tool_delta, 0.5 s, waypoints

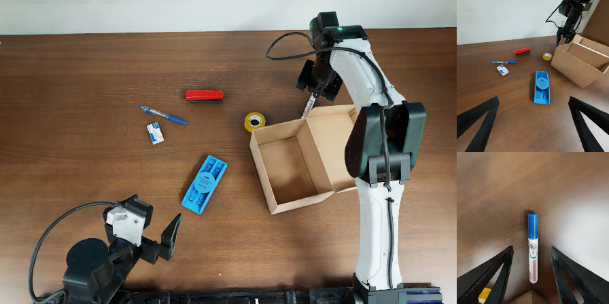R 242 757 462, 8 99 13, 90 -1 -44, 57. L -140 643 119, 39 43 81, 92 -8 -40, 98. Camera 791, 1 94 35, 100 -1 0

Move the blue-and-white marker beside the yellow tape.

R496500513500499499501 L500500500
